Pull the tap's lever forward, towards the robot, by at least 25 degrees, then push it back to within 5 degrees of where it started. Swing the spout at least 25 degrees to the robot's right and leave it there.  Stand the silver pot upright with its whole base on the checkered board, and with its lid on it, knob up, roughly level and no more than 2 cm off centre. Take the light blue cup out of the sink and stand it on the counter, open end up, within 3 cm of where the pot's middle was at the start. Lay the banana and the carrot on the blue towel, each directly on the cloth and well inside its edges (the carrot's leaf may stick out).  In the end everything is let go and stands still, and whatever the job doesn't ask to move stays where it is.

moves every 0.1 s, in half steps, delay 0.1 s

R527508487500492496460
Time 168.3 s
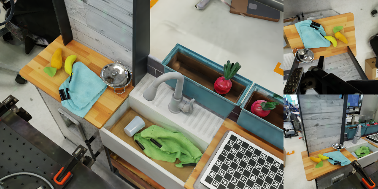C558 R417620393500599514429490570085e388508278

R553518477500484491460
R554516475500484491460
R571520470501480489467
R577522466502476488476
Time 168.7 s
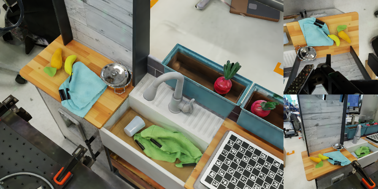C558 R422622390502599514426492566059e388508278

R586524462504472484486
R569520469502478488495
R570520467502478488500
R574520467501474485500
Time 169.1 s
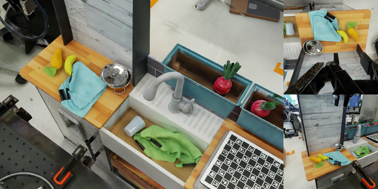C558 R432626386506599515419496558040e390508278

R585524464502472483500
R569520469500478487500
R572522468500476487500
R574522467501474485500
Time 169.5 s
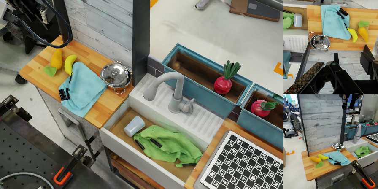C558 R443629381510598517413500549040e391508278

R585524464502470483500
R569520469502478488500
R572522468502476488500
R573522469500474487500
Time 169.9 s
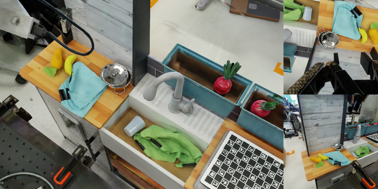C558 R453632376514597519408505540040e394508278

R584524466501472485500
R570520472500478487500
R572522471500476487500
R575524470501474485500
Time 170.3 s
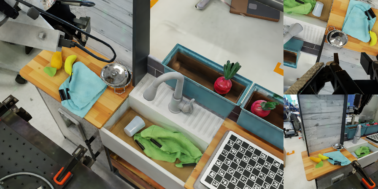C558 R463635371517596521405511530040e397509280

R584526466501472485500
R568520471502478488500
R571522470502478488500
R572522471502476488500
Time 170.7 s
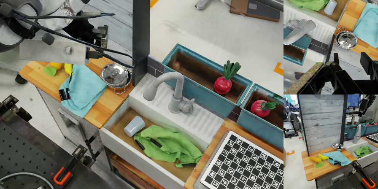C558 R474639367521595523403517519040e401510282

R583524468503472486500
R569520473502478488500
R574522472500478487500
R577522475500476487500
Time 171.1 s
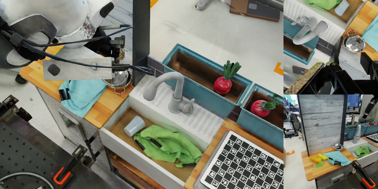C558 R483642361523594526403522509040e405511284

R588522475501472485500
R575518483502478488500
R579520484502478488500
R584522484503476486500
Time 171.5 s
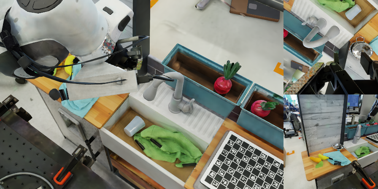C558 R493646356525592529404527498040e410513286

R593524479504472484500
R578520485502478488500
R583524485502478488500
R585528489503476486500
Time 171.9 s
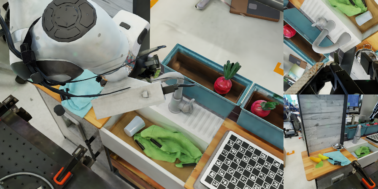C558 R503649351527591533406533487040e418516285

R593530487505472482500
R578526490505480487500
R582536496505480487500
R581546505504476484500
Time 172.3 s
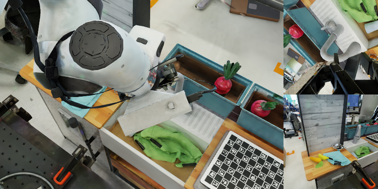C558 R513653347528589536410538477040e428520282

R585554514505472482500
R570546513505478487500
R571556520505480487500
R569562528504478484500
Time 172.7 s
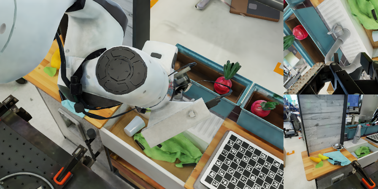C558 R521660347529587540416543467040e440528277

R569570537504476484500
R557558533505482487500
R555562537505482487500
R554562538505482487500
